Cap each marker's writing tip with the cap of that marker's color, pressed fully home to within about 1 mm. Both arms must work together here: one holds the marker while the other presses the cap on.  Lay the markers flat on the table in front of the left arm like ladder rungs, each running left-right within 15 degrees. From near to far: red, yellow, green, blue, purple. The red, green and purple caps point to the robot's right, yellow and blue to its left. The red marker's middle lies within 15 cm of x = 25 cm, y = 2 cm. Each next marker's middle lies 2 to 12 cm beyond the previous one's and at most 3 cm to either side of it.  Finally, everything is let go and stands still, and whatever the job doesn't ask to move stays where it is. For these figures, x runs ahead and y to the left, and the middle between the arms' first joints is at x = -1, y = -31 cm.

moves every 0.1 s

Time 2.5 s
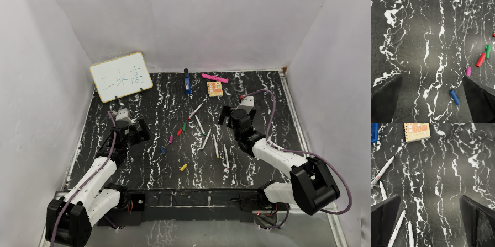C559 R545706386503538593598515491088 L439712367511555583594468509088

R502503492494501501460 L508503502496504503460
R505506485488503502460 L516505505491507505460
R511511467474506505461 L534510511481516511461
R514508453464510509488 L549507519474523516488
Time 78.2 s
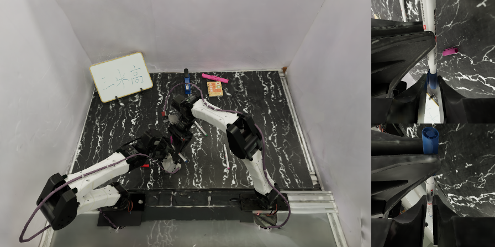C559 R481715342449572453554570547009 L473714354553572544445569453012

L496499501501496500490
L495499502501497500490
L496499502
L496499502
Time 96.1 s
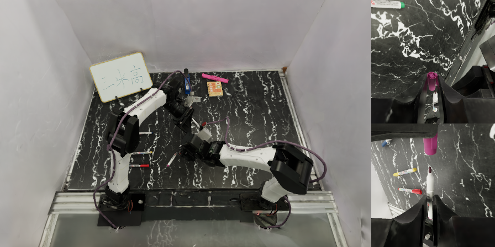C559 R482718345454569556569567473009 L497712365567568472546431444012

hold
R500502499
R501502499
R501502501
R502502504
R503502506
R503502507
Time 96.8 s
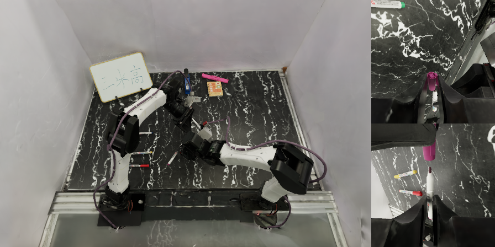C559 R483717347455570556569567472009 L497712365567568472546431444012

R501502504
R499502501
R498502499
R498502499
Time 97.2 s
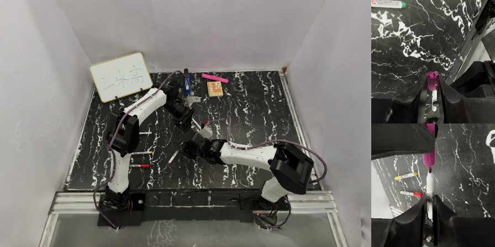C559 R483717348455570556568567471009 L497712365567569472547431444012

R498503499
R498503499
R499503499
R499503500
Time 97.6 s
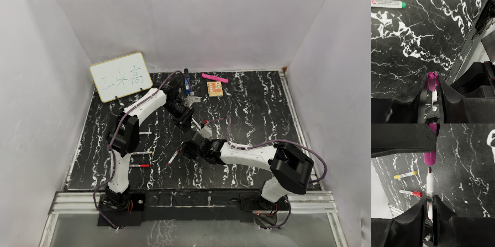C559 R483717348455570555569567472009 L497712365567569472547431444012

R499502500
R499502500
R499502501
R499502501
R499502501
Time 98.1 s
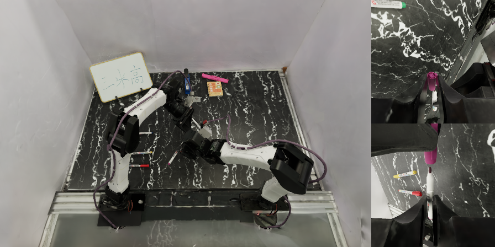C559 R483718348454570555569567473009 L497712365567569472547431444012

R499502501
hold
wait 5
R502500502500501500492
R504500505500502500492
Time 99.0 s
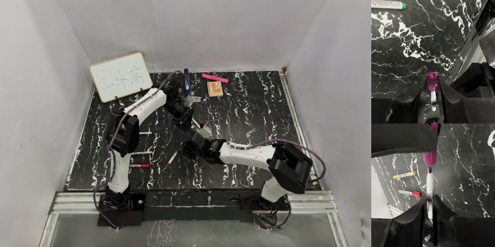C559 R483718348455570555569567473009 L497712365567569472547431444012

R506500508500503500492
R507500510500504500492
R508498511500501500492
R508495511500498500492
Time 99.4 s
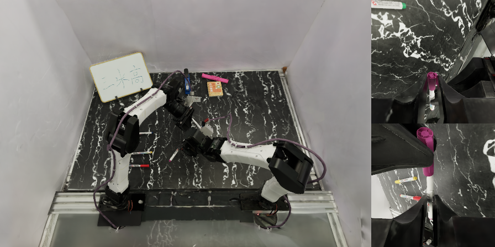C559 R485718351456570557568567471009 L497712365567569472547432444012

R507496507500497500492
R505497502500497499492
R502498498 L499499497
R502498497 L499499497
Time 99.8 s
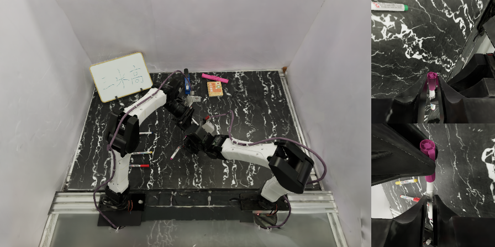C559 R486717353455570556569567472009 L497712366567569473547432443012

R502498497 L499499497
R502498497 L499498497
R502498498 L499499497
R502498498 L499499497
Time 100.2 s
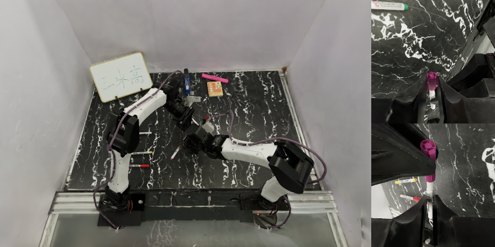C559 R486717353455570555569567472009 L497712365567569473547432443012

R502498498 L500499497
R502498499 L500499498
R502499499
hold
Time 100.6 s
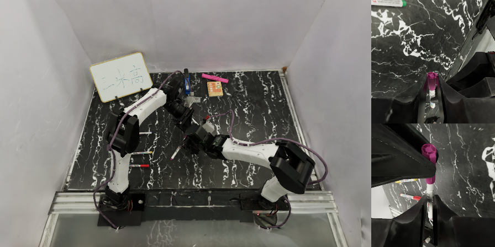C559 R486717353454570555569567473009 L497712365567569472547431445012

hold
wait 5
R506497511502503500492 L498502496499500502490
R512493521504505500492 L495504491496500504490
R519489532507508498492 L490506483492500506490
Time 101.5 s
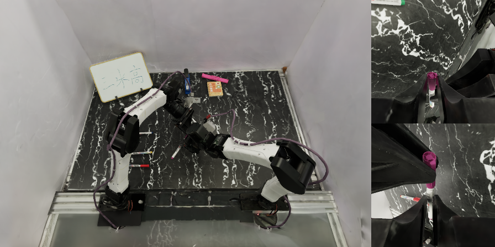C559 R487716354455570556569567472009 L497712364567568471547431445012

R523484540511509497492 L486507477489500509490
R525479545512515500492 L480509469484500513490
R528473553513522502492 L474510461479499518490
R529470556515524502492 L471509456479501519490
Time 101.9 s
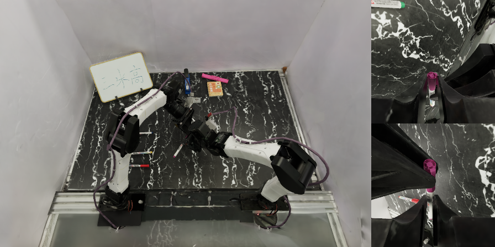C559 R489716356455570555570566473009 L498713364568567471546430446012

R533468561518525500492 L468509451478504519490
R533468560518525500492 L468509451478503520490
R532468561519525500492 L468509453477502520490
R532468561519525500492 L468509453477502520490
R532468561519525501492 L468509453477502520490
R532468561519525501492 L468509453477502520490
R532468561519525500492 L468509453477502521490
R532468561519525500492 L468509453477502521490
R532468561519525501492 L468509453477502521490
R532468561519525501492 L468509453477502521490
R532468561519525500492 L468508453477502521490
R523475545514519501492 L476505466484502516490
R514483530510512501492 L483502480491501511490
R505490514505506501492 L491499493497501506490
R496498500501500501492 L498495506504500501490
R497497501501501501522 L498496506504500501490
